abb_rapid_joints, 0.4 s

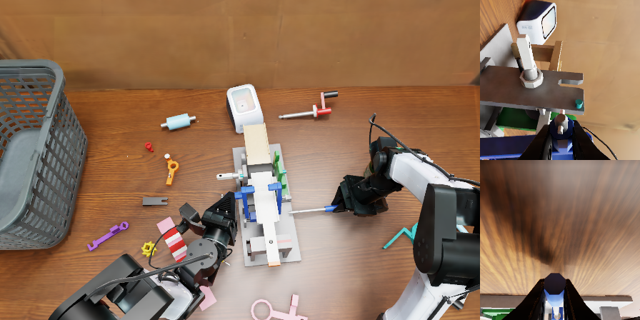R joints -7 114 70 -53 -27 75, 329 -216 32, -3 45 -89, -100 -8 0, 14. L joints -40 94 11 76 -21 -99, 312 61 145, 94 -33 -11, 14 7 99, 16. Camera 20 36 866, 48 0 -88, -2 -100 -1
T_ROB_R: MoveAbsJ [-7.3,113.6,69.8,-53.4,-27.1,75.5], vmax, fine, tool0;
T_ROB_R: g_MoveTo 14.5;
T_ROB_L: MoveAbsJ [-40.3,94.2,11.5,75.9,-21.4,-98.7], vmax, fine, tool0;
T_ROB_L: g_MoveTo 15.7;

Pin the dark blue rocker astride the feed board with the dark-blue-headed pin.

T_ROB_R: g_MoveTo 0.0;
T_ROB_L: MoveAbsJ [-41.3,98.3,11.5,79.7,-22.5,-98.7], vmax, fine, tool0;
T_ROB_L: g_MoveTo 0.0;
